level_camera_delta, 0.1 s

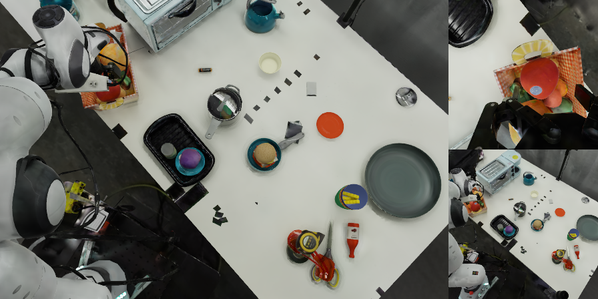R -382 1015 455, -1 100 -1, -100 -1 -4, 87. Camera 1179, 0 97 23, 100 0 0

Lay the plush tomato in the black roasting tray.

R503539501501507498501
